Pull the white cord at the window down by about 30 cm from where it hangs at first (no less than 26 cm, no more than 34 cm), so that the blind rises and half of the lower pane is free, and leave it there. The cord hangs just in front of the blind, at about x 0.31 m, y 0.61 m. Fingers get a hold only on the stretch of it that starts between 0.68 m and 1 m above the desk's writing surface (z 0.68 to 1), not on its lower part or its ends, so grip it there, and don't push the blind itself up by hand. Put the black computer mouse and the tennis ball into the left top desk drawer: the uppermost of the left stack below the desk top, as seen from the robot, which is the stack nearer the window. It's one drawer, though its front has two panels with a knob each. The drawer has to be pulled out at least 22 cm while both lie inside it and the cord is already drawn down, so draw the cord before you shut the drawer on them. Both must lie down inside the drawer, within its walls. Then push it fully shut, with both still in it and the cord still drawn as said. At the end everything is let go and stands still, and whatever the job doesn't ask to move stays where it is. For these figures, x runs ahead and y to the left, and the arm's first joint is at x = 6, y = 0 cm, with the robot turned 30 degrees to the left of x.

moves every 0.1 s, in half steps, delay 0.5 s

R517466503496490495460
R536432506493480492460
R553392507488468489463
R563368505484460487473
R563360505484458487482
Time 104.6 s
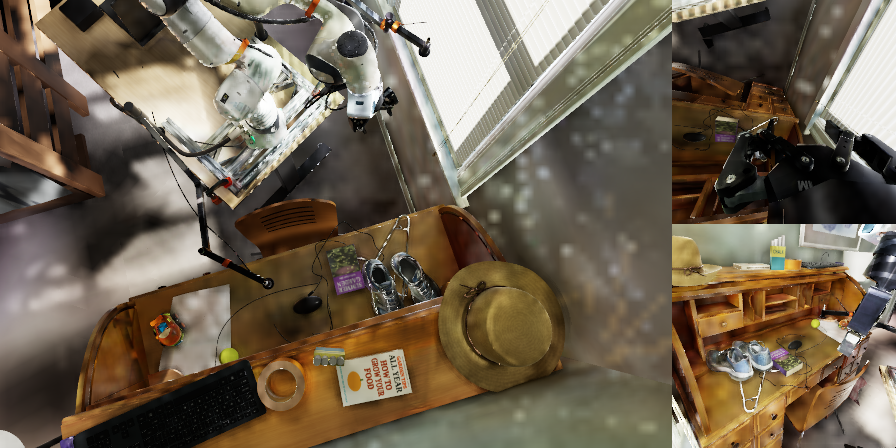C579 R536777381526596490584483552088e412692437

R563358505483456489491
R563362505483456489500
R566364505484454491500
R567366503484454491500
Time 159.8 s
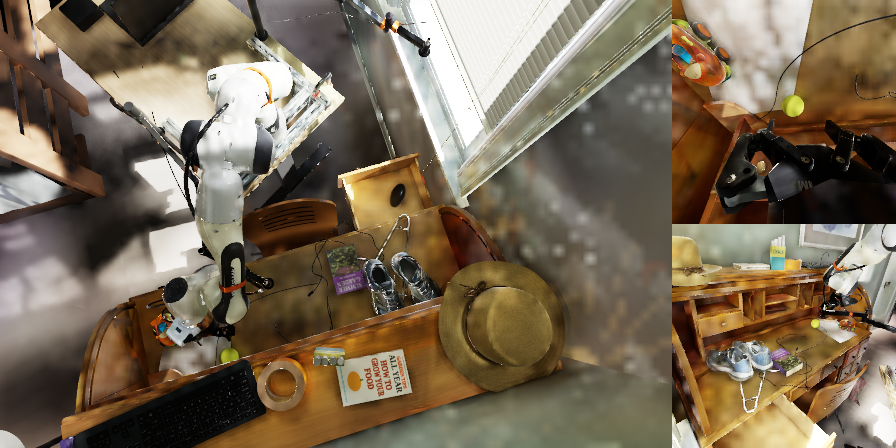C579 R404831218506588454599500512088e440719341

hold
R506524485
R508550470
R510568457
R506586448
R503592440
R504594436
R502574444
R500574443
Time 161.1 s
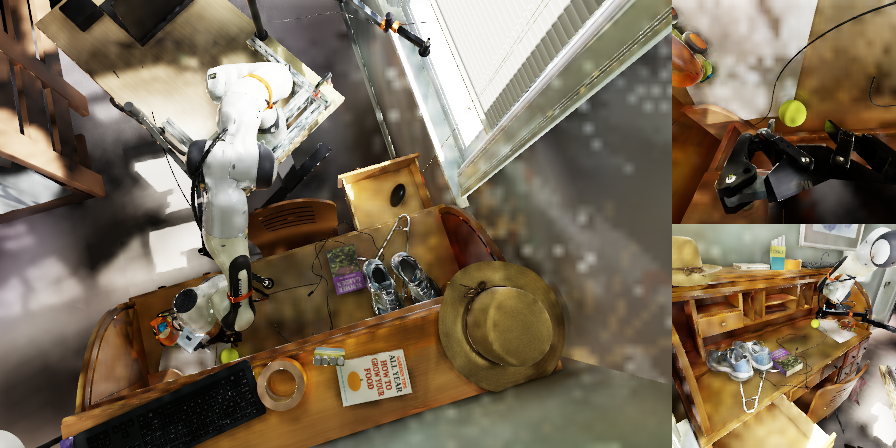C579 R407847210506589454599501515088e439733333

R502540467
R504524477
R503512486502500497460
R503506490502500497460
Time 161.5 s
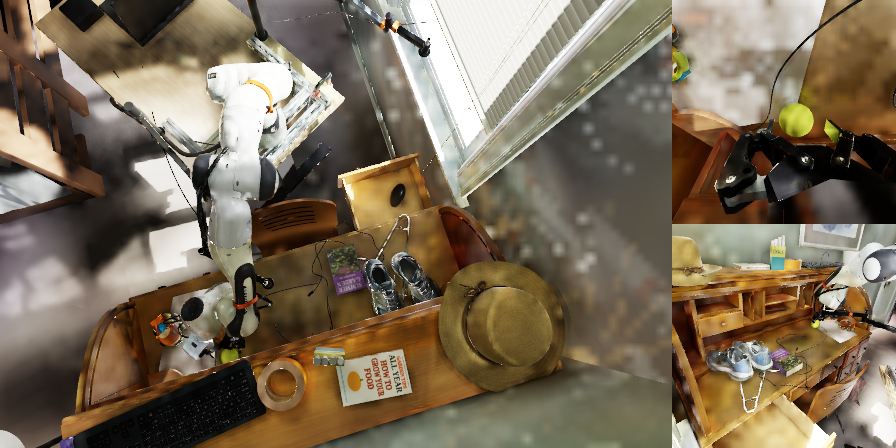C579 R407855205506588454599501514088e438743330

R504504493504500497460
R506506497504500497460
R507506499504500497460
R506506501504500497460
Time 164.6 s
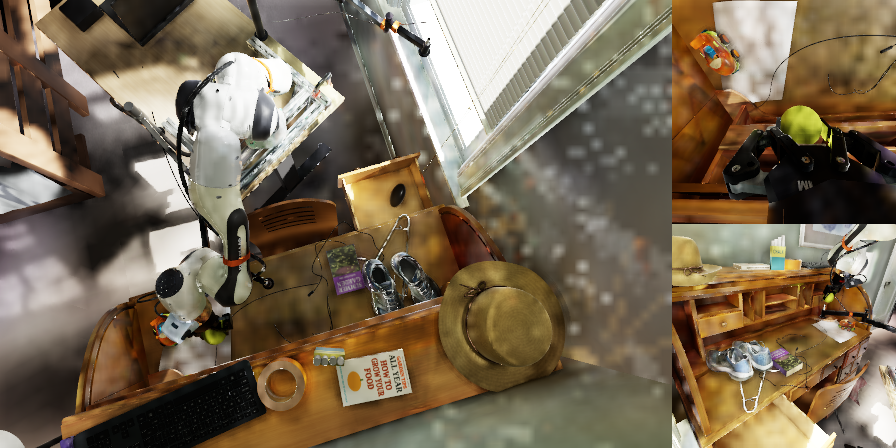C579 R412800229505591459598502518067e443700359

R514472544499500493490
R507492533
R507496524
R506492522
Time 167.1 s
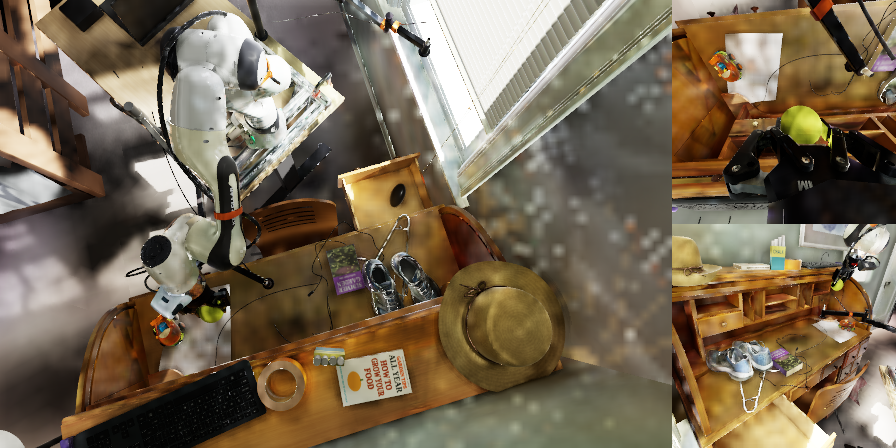C579 R415781243507592461598500518066e440688379

R556500547
R571500565503504499490
R578498578
R579496585504504497490
R583496590502504497490
R582496591502504497490
R581496589502504497490
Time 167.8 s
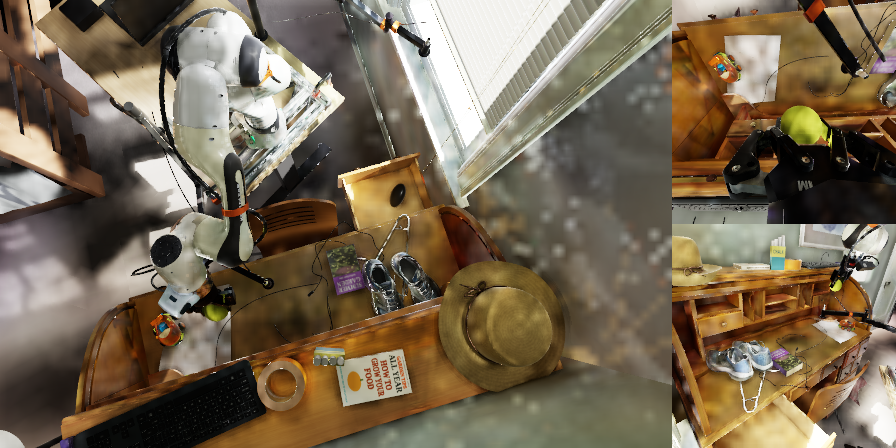C579 R420782245505592462598502517066e440687381

R580498590503504495490
R580498590502506497490
R575498587504506497490
R577500588504506497490
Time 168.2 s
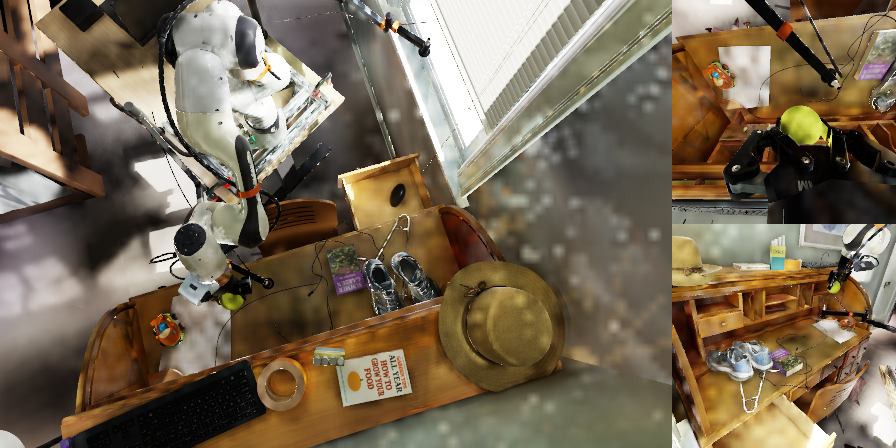C579 R430782253502593464599504516066e438685388

R574502589504504497490
R570504589505504498490
R568508592505506498490
R568510592507506499490
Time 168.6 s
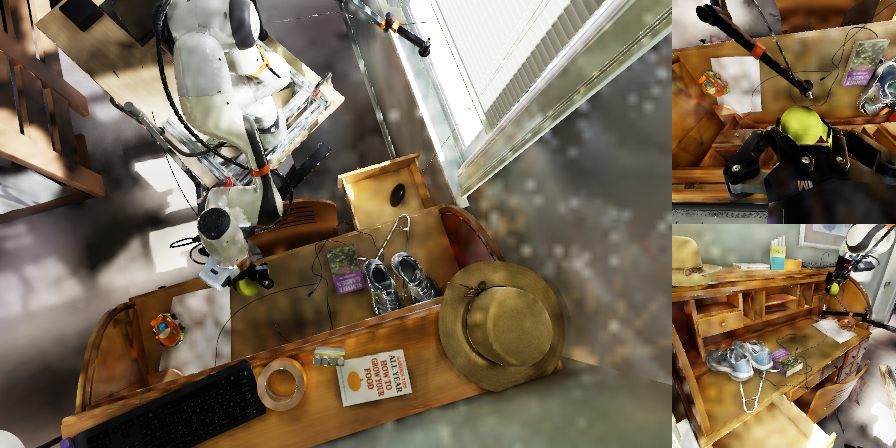C579 R442783263501594465599504514066e436683396

R563512592509506500490
R563514592508506502490
R563516592508506502490
R561516589508506502490
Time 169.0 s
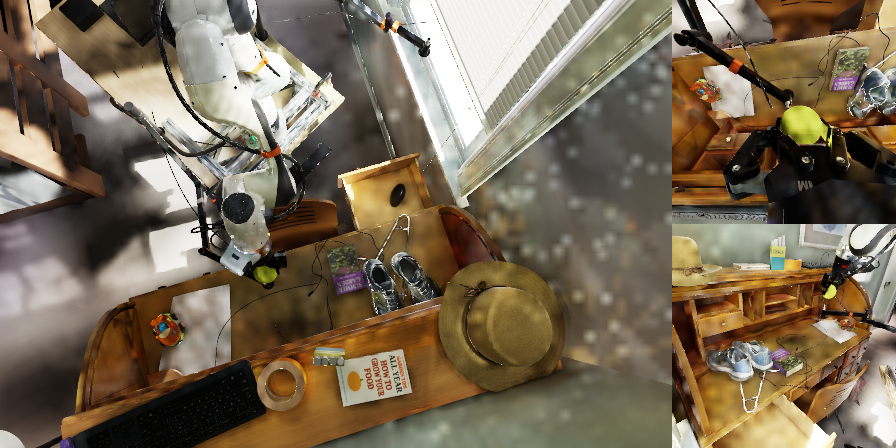C579 R455784272501594466599504513066e435683404

R558520589508506502490
R557522587508508502490
R554524585507508504490
R554528585507508504490
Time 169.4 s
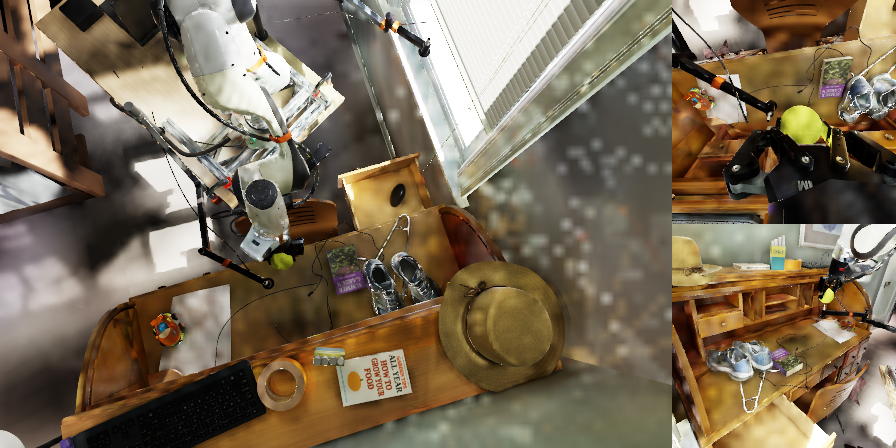C579 R465786281500595468599503511066e435682408

R552530584507506504490
R549530580507506504490
R548534579506508506490
R549536577506508506490
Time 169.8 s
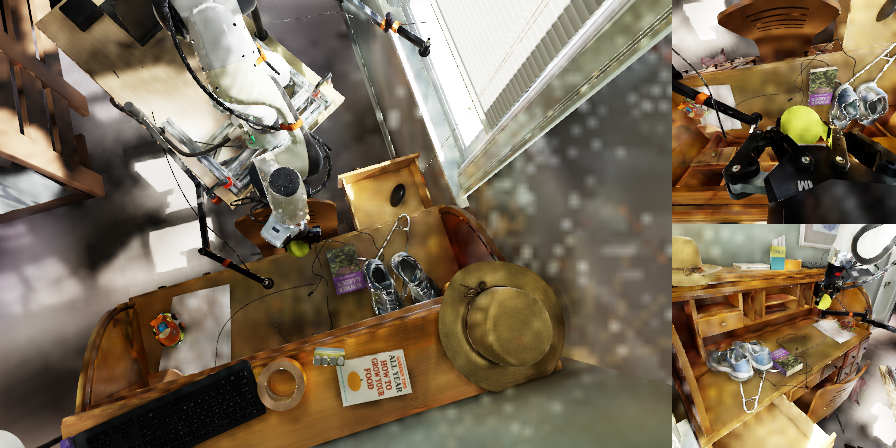C579 R476789290500595470599503510066e436682411

R546538574506508506490
R545544571506508506490
R545548566506508506490
R545550564506506506490
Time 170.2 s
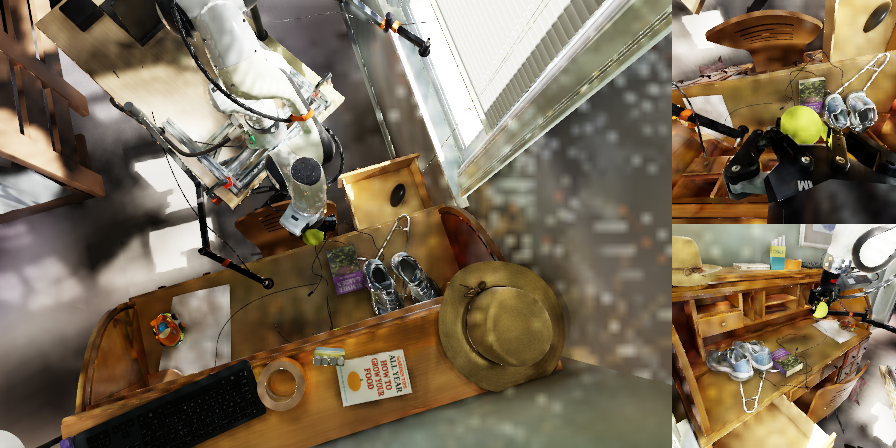C579 R487794299499596473600504508066e437682412

R547554560506506506490
R549558559507506504490
R548558554505508503490
R549562552505508503490
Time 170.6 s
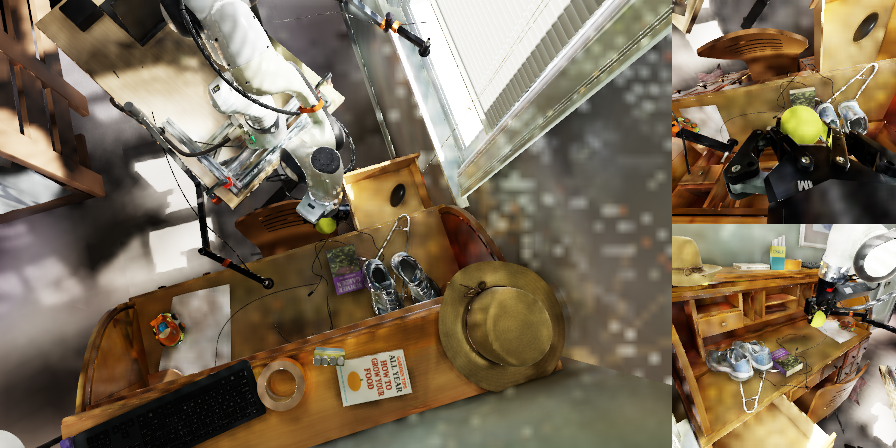C579 R497800310497597475600505506066e439682412

R550564551505506503490
R549564548505506503490
R552564547505506503490
R554564546503506504490
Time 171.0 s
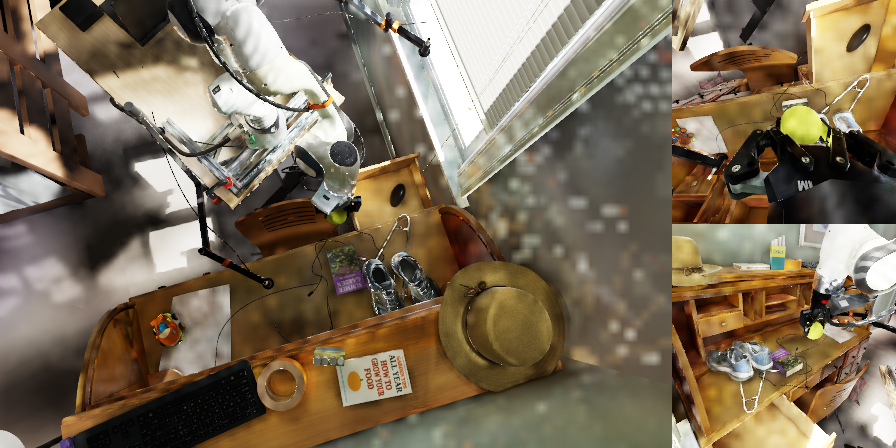C579 R505807317495597478600506504066e443682409

R554562544503506504490
R555564544505508503490
R556566543505508503490
R556564540505508503490
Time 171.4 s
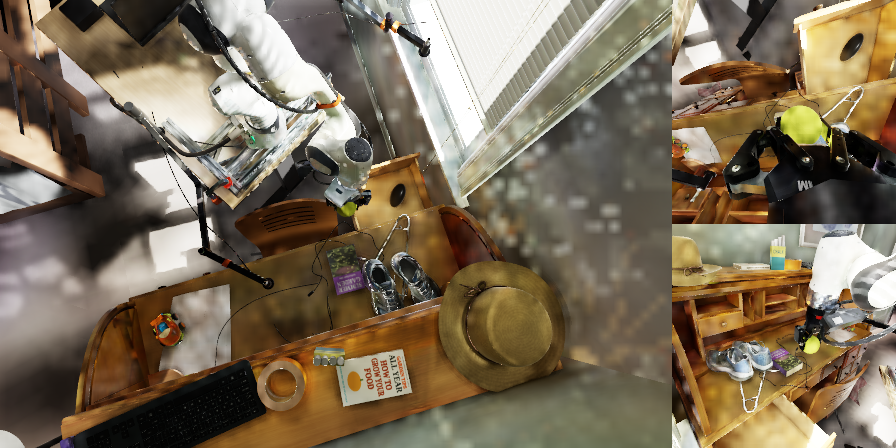C579 R512816325493598480600507503066e448683404

R556568540505506503490
R555572542505506503490
R551570540505506503490
R549576539505508503490
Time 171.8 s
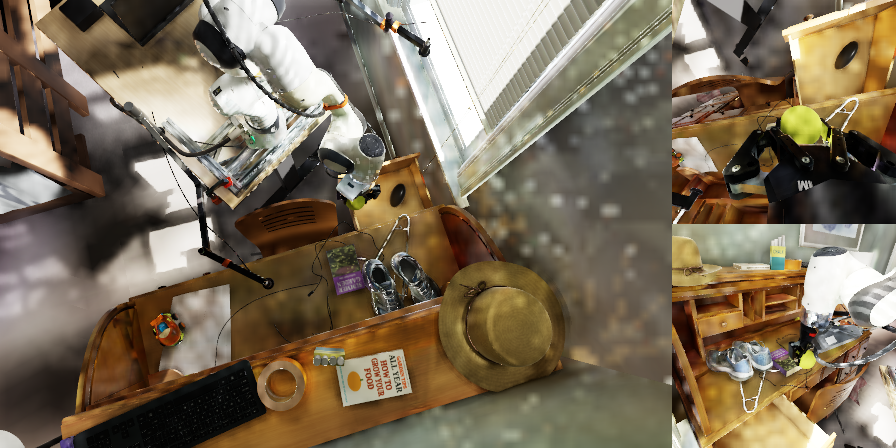C579 R520824333492598482600509501066e455684397

R546580537505508503490
R543580533505508503490
R540586531503506502490
R536588527503506502490
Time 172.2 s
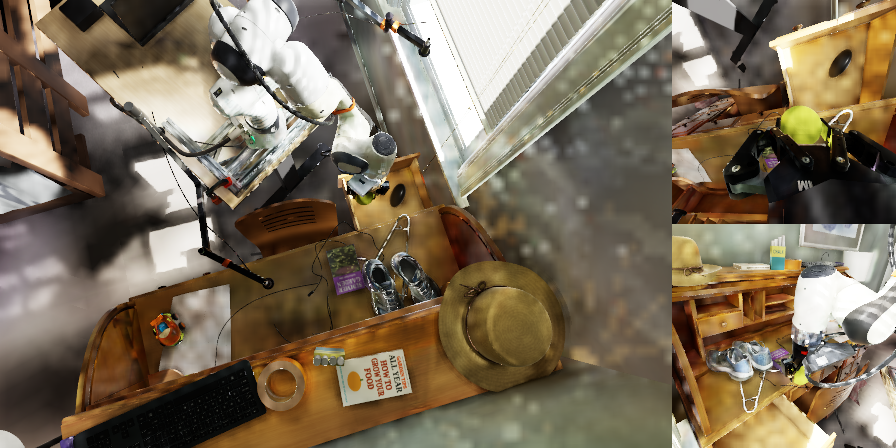C579 R529834339490598484600510499066e462688390

R531588522
R526592519
R524596515
R520596513
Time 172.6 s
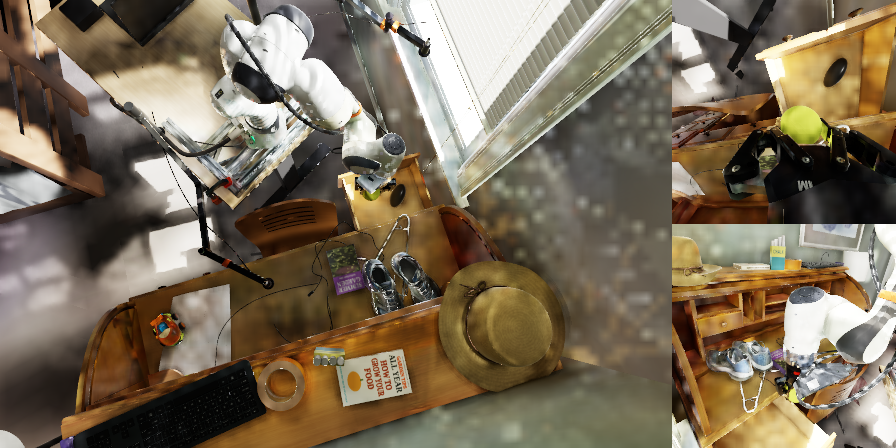C579 R536846346489599487599511497066e472694382

R515598510
R511600509
R509598505
R507600504
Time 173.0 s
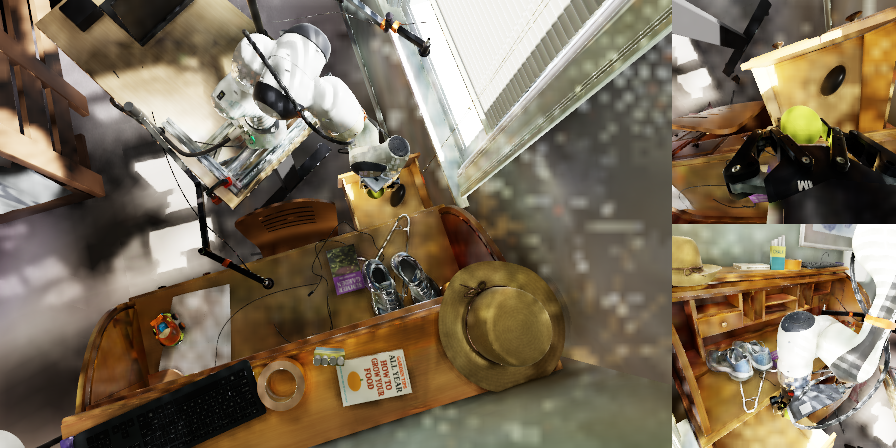C579 R541859350489599489599511497066e482702376

R505602503
R504598500
R503592499
R504582497
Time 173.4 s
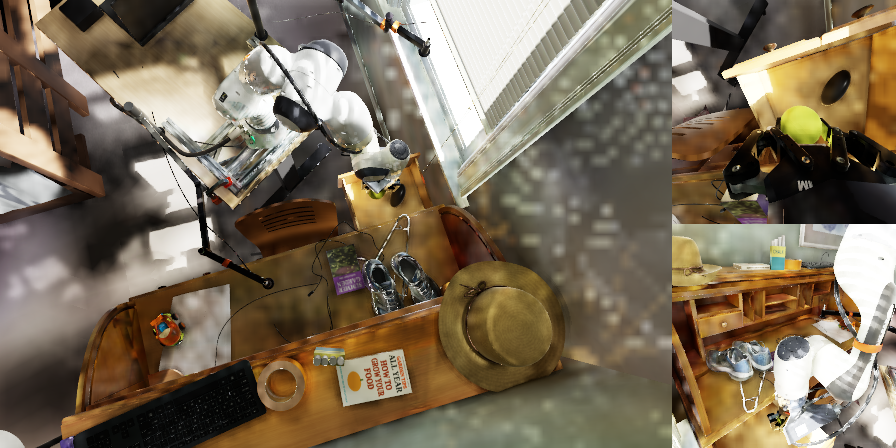C579 R543871353489599489599511497066e490710373

R504568497
R502556497
R500542496
R498534495
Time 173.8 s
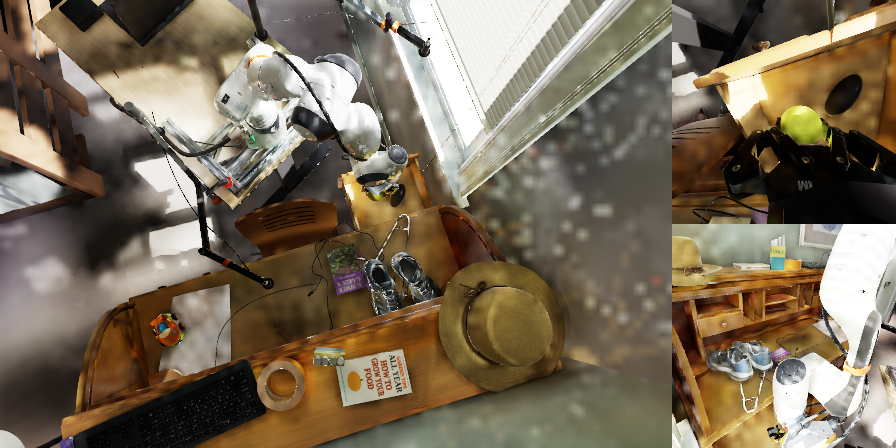C579 R543887355488599490599512496066e500722372

R498526495
R498522495
R497522494
R497522494
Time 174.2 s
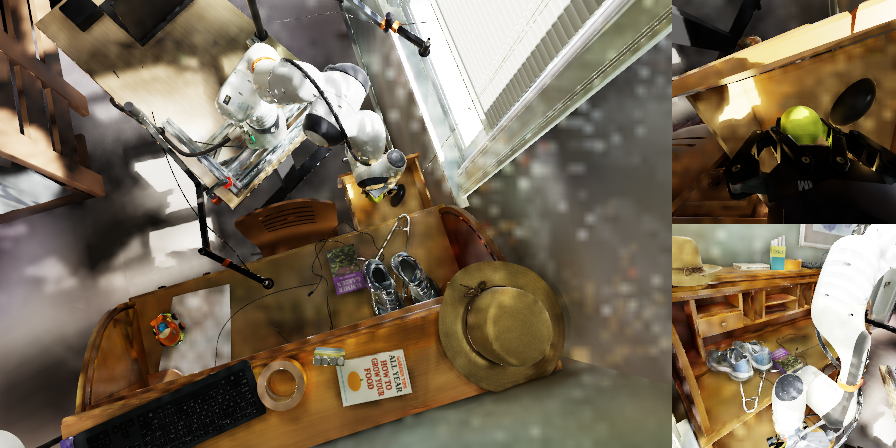C579 R544896355488599490599512496066e505730372

R496522495
R496516495
R496510495497502501514
R496504495497502501513
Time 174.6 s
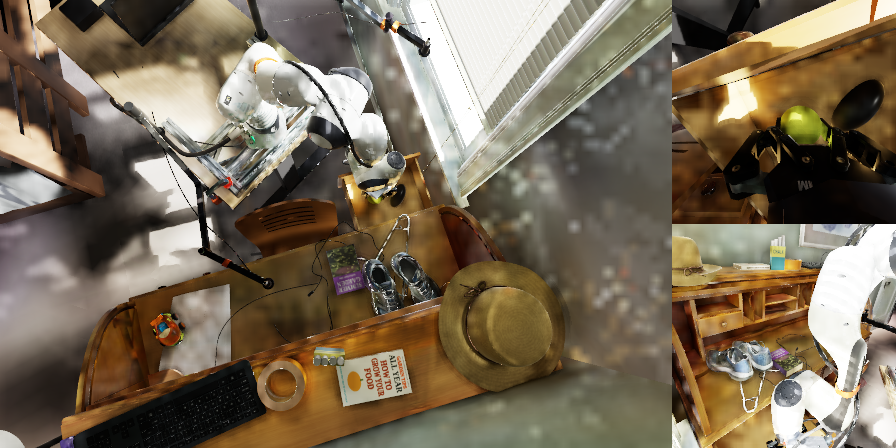C579 R544900355488599489599512496066e507733372

R496502495497502501513
R493500496497502501508
R491500495
R492500498
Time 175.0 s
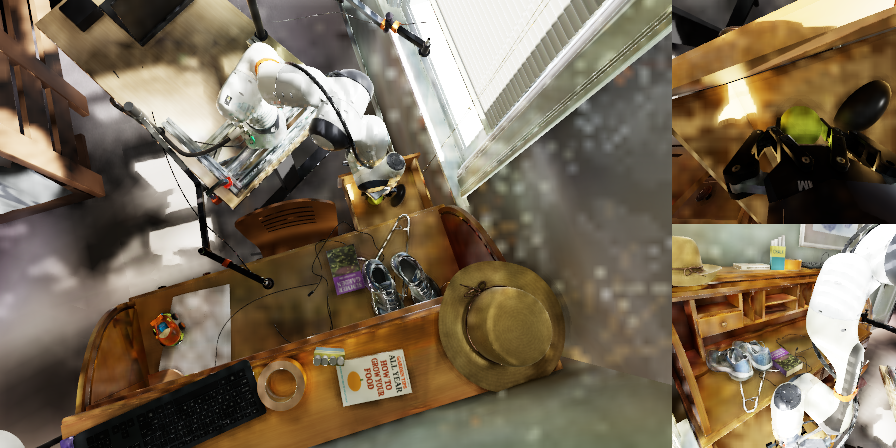C579 R544902355488599489599512496066e508736372

R494500499
R495500502
R496500503
hold
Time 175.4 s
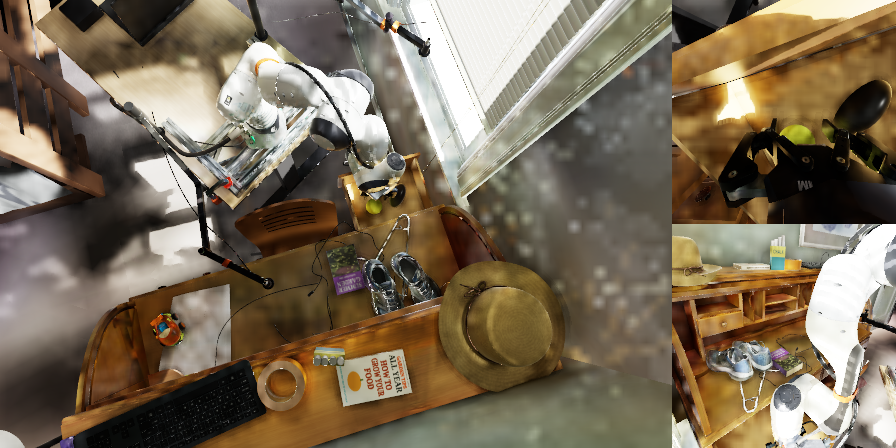C579 R544902354488599488599512496080e508736372

hold
hold
hold
hold
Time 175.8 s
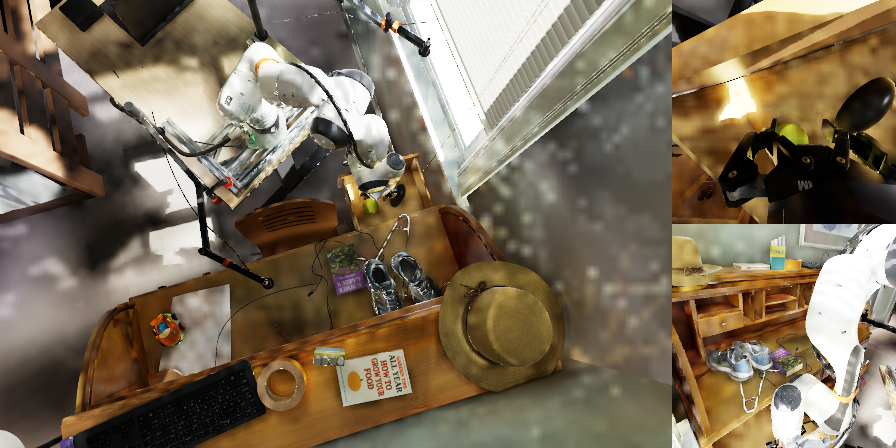C579 R544903354488598488599512496080e508736373

hold
hold
hold
hold
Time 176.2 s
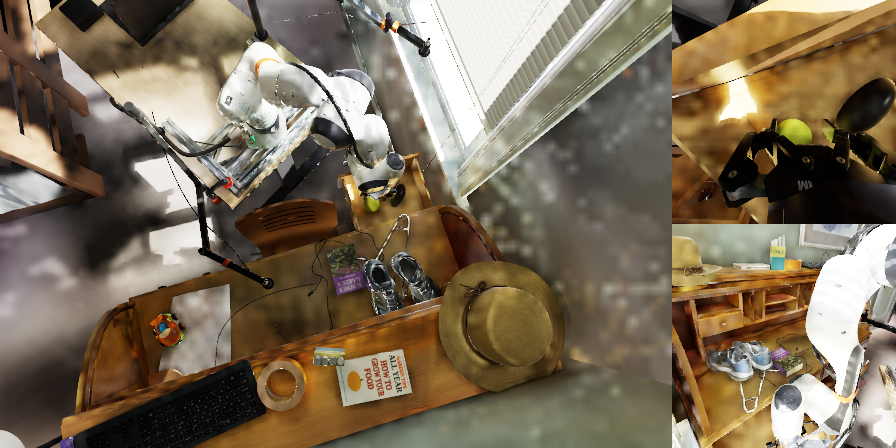C579 R544903354488599488599512496080e508736373

R500456500503488504500
R500416500507476508500
R497370505508464514500
R491336509510458519500
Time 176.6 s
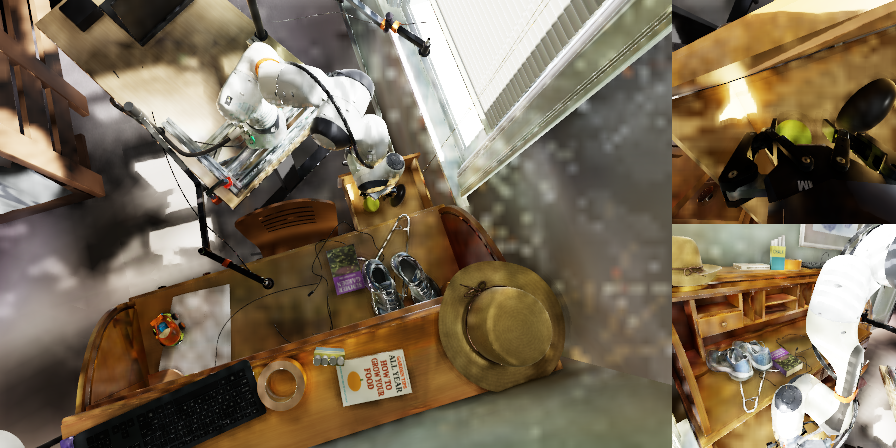C579 R544903354488599488599512496080e508736373

R479330538511454522460
R467336568512454523460
R457374593513458521460
R453408602512462520460
R453436597510466519460
